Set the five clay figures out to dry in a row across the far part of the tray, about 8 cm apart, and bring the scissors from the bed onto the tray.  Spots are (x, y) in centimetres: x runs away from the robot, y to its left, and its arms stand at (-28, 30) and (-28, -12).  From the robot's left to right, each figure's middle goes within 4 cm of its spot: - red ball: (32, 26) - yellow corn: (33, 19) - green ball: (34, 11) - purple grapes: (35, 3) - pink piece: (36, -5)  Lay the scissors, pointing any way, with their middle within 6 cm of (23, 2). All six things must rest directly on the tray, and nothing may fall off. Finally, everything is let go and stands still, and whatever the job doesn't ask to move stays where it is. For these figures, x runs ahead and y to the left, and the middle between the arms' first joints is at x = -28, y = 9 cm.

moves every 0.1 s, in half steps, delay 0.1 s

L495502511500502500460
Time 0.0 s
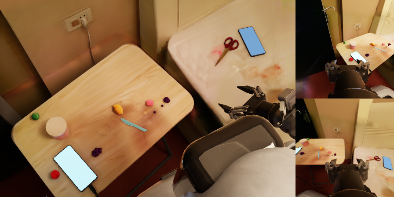C564 R566726360446559561574499567090e629684227 L419730279482562577597499523090e487676150

L492504523498504499460
L484510543496508500470
L477512558495512502489e386516516
L471514577492518503500e344510529
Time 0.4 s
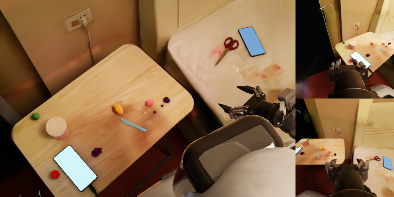C564 R566726360446559561574499567090e629684227 L417731285486563576598499519051e476679153

L470522585488524502500
L461520594488528503500
L460522594486530503500e313468585
L460520594486530503500e315434596
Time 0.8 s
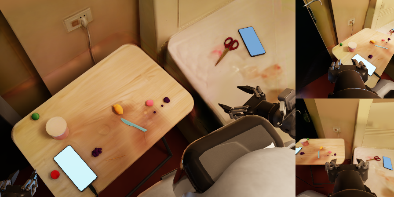C564 R566726360446559561574499567090e629684227 L411735303498569572600502501050e443680164

L458524588482532505500
L458524588482532505500
L455522589482532505500
L454524591485530504500e439516637
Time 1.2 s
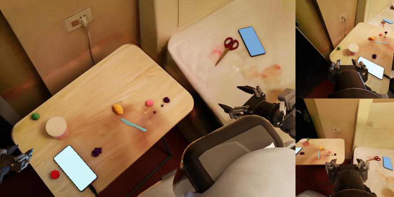C564 R566726360446559561574499567090e629684227 L405740322513577562597503476050e412670188

L455522598486528503500e458530647
L460526598488526503500
L466528599489524504500
L477536579490516502500
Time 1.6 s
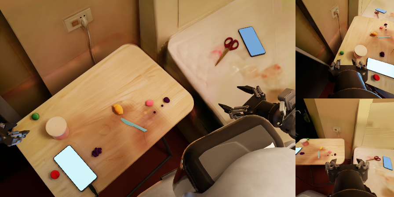C564 R566726360446559561574499567090e629684227 L398746341523584549589502455050e404676215

L486538564493512501500
L494536534494508499500
L500528520
L499516508
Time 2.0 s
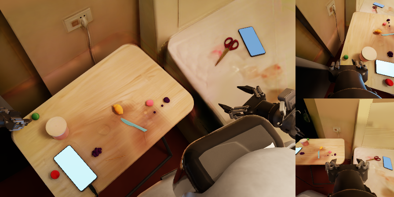C564 R566726360446559561574499567090e629684227 L396753351527586543585500448050e405678233

L501506503
hold
hold
L501510507
L505520513
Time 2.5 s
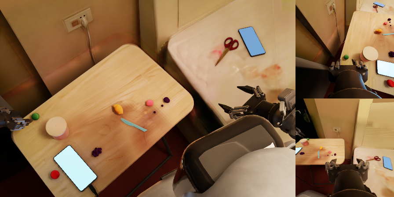C564 R566726360446559561574499567090e629684227 L396754352527586543585500448050e405679235

L514538519
L516548522
L516544518
L512536512
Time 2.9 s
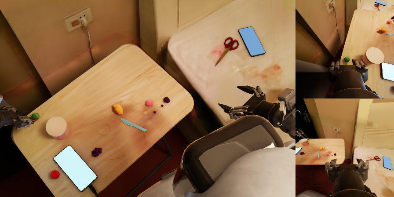C564 R566726360446559561574499567090e629684227 L399761357527586543585500448050e407682239

L505524509
L505516504
L502508501500502500460
L502504501500502500460
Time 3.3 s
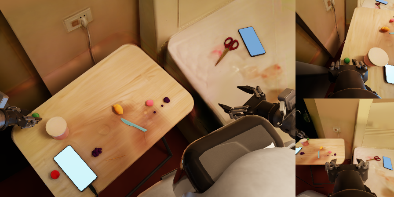C564 R566726360446559561574499567090e629684227 L400765358527586543585500448045e409684241

L500502500500500500461
L502500501500500500479
L502500501500500500480
L502500501500500500480
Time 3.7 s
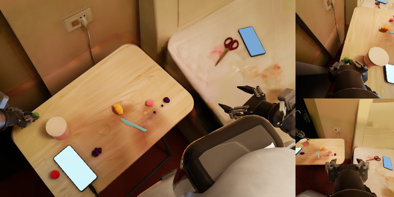C564 R566726360446559561574499567090e629684227 L400766358527586543585500447021e409684242

L500490500
L500478500
L498458499
L499444502
L500450504
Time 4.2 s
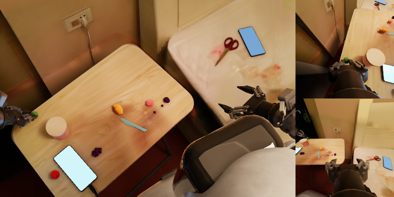C564 R566726360446559561574499567090e629684227 L400761358527586542585500447021e408682241

L500462504
L500482500
L499492502
hold
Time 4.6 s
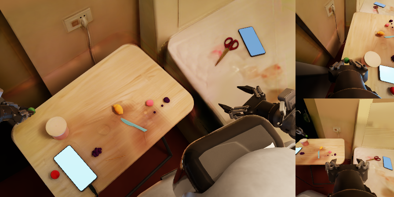C564 R566726360446559561574499567090e629684227 L400755358527586543585500447021e406680240

hold
L512498507
L526498516
L554496532500504500490
L571498542500508500490
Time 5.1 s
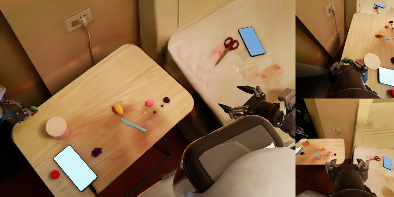C564 R566726360446559561574499567090e629684227 L404755360527586543585500447021e407681242

L593496557502510501490
L603498564500510500490
L618496570500514500490
L615496571500514500490
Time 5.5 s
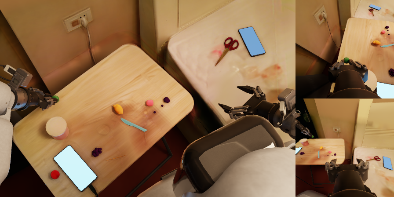C564 R566726360446559561574499567090e629684227 L423754372530586541581499442021e412684252

L610502569500512500490
L604506567500512500490
L581528550500508500490
L558548538501504503490
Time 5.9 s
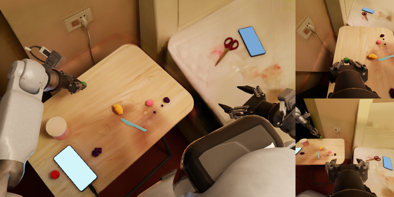C564 R566726360446559561574499567090e629684227 L446755386534586538576499435021e420686266

L526556516
L513550501
L495534496
L499522497
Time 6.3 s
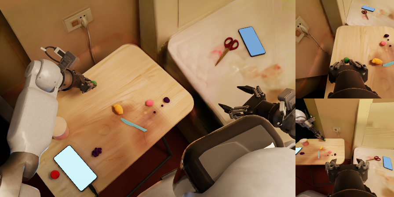C564 R566726360446559561574499567090e629684227 L451764389533586538575500434021e425689271

L500512500498502499526
L501506498498502499526
L498502499500500500521e505506498
L500500500500500500506
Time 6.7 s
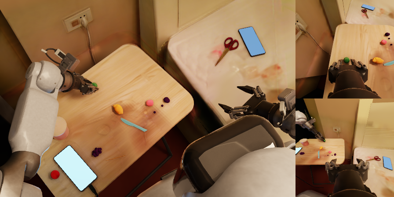C564 R566726360446559561574499567090e629684227 L451766389534586537575500433042e426689272

L504502500
hold
hold
hold
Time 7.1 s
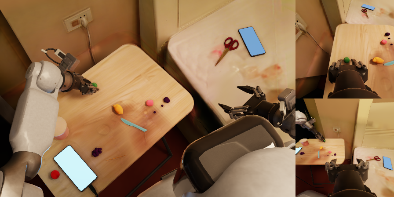C564 R566726360446559561574499567090e629684227 L451766389534586537575499433045e427690271

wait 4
L501486498
L501472498
L497448486502500501505
L496430474502500501505
L501444437
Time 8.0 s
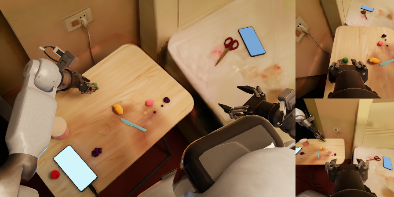C564 R566726360446559561574499567090e629684227 L451759387534587537575499433047e423687268

L508464405
L505494372
L498504342497500507500e400388389
L496518328495502507500e437438373
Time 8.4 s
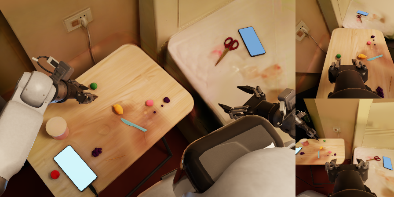C564 R566726360446559561574499567090e629684227 L452752370534585540576500434049e407675253

L518510347
L521504361
L514506362
L513502384
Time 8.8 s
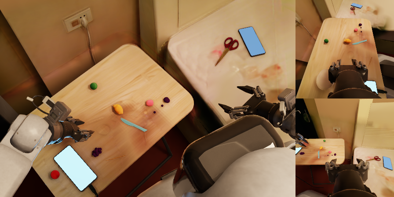C564 R566726360446559561574499567090e629684227 L452754339533586538575501434049e399666229

L512502401
L511502433
L506504450
L506500476
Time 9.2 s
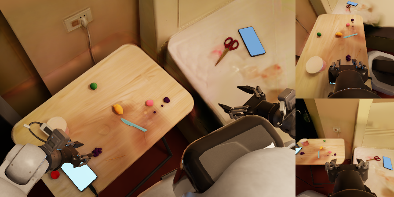C564 R566726360446559561574499567090e629684227 L453755322533586538575501433049e398660214

L503502488e496488498
L503500497e497490503
hold
hold
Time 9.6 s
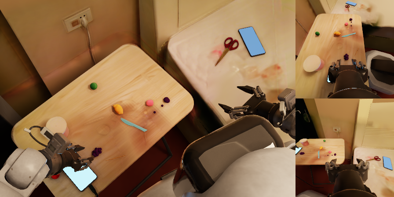C564 R566726360446559561574499567090e629684227 L454755320534586538574500433049e398658213

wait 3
L503512503501500498500
L507522509504500495500
L513538514508500492500
L517550516508500491500
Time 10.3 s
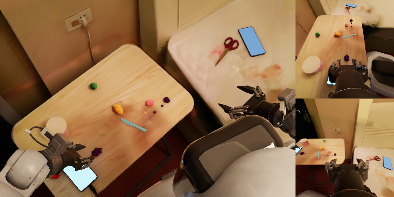C564 R566726360446559561574499567090e629684227 L455757322536584540574500433049e398659214

L515548511505500493500
L509540508
L508526508
L507518505
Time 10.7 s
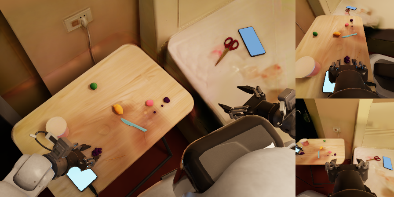C564 R566726360446559561574499567090e629684227 L457765324539582543575500433049e399664216

L501510503500500500460
L500504500500500500460
L500502500500500500462
L500502500500500500475
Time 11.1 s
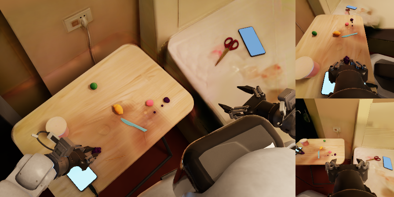C564 R566726360446559561574499567090e629684227 L458766325539582543575500433026e399665217

L500502500500500500475
L500502500500500500475
L500490500
L500480500
L502458501
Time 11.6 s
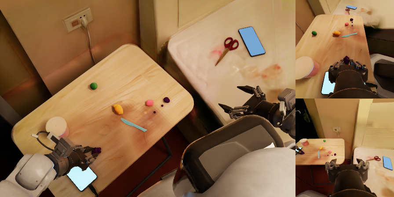C564 R566726360446559561574499567090e629684227 L458766325539582543575500434026e399664217

L501444503
L500450504
L501462503
L502480501e495484502
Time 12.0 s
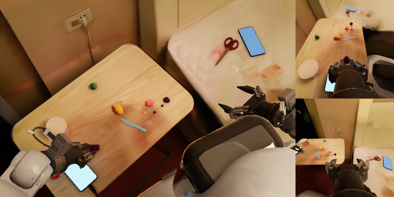C564 R566726360446559561574499567090e629684227 L458757325538582543575500434026e398661215

L501490503e496488505
hold
hold
hold
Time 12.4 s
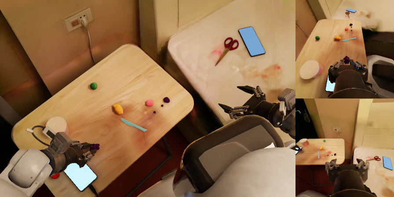C564 R566726360446559561574499567090e629684227 L458756325539582543575500433026e398660216

L502498516
L504498530
L507498560500498500490
L508496582500496500490
L513494612502494501490
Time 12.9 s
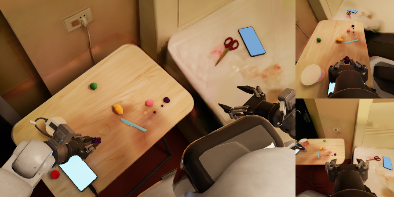C564 R566726360446559561574499567090e629684227 L459756333538582543575499434026e398663223

L511496631502490501490
L513496641500490500490
L511496642500488500490e530518622
L510494644502488501490e536508622
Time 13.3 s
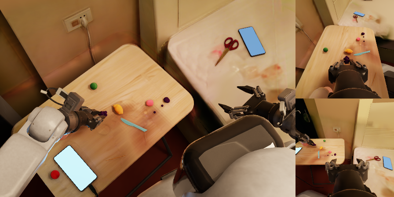C564 R566726360446559561574499567090e629684227 L463755359536582545579499439026e403671244

L507500640501490503490
L509504637499490502490
L508506634498490499490
L504524606500492500490
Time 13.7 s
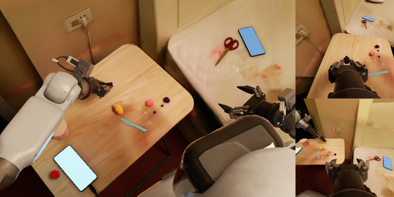C564 R566726360446559561574499567090e629684227 L467755387533581548583500444026e412673267

L498546580499492502490e553494575
L495556537e534492547
L491546516
L489532504
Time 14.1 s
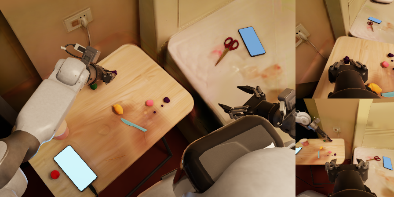C564 R566726360446559561574499567090e629684227 L468763401531581549585500447026e422673281

L498522499
L501510498500500500526
L502506496500502500526e498492504
L503504499500502500522e498490504
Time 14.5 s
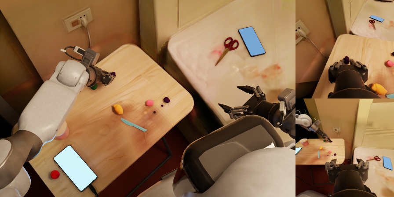C564 R566726360446559561574499567090e629684227 L467766401531582549585500448036e423674282

L497500501500500500507
hold
hold
hold
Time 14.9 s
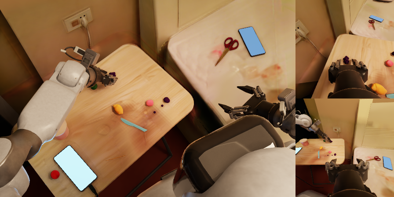C564 R566726360446559561574499567090e629684227 L467766401531582549585500447050e423673282

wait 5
L500488500
L500476500
L496446494
L495426491
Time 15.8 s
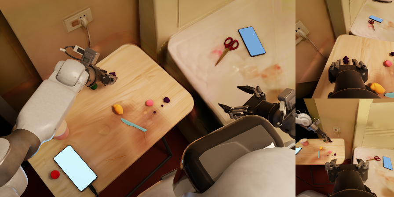C564 R566726360446559561574499567090e629684227 L467763400531582549585499447050e421671281

L484422467499500502500e449444472
L474428439e439436454
L456458405495502507500
L454484384493502506500
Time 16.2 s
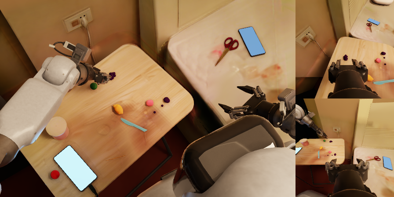C564 R566726360446559561574499567090e629684227 L462750391529583548586500448050e411662273

L458494375492504503500
L454496375492502503500
L453494377493502506500e456450409
L453494377492502508500e464444411
